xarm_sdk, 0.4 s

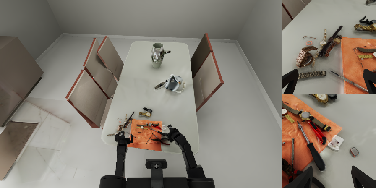R 446 -151 91, 67 34 -66, 53 -84 11, 56. L 443 219 77, 92 -2 -38, -2 -100 1, 99. Camera -53 43 1200, 64 3 -77, 1 -100 -3
right.set_servo_cartesian([446.2, -151.0, 91.4, 170.2, -47.9, 39.8])
right.set_gripper_position(477)
left.set_servo_cartesian([442.5, 219.4, 77.0, 178.7, -67.4, 0.1])
left.set_gripper_position(845)

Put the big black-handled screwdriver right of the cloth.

right.set_servo_cartesian([448.9, -109.2, 87.0, 174.3, -37.4, 51.5])
right.set_gripper_position(474)
